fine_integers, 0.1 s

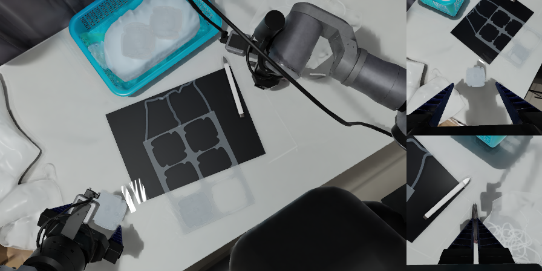R 360 -238 15, 14 10 -99, 58 -82 -1, 9. L 284 237 92, 25 -43 -87, -86 -50 0, 102. Camera 213 23 1243, 8 -5 -100, -55 -83 0
35999,-23811,1460,-29278,-9332,-2496,909,28398,23693,9179,24382,-13971,6436,10249

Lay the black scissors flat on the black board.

36208,-23956,3201,-29285,-9295,-2692,0,28390,23686,9173,24380,-13977,6454,10340
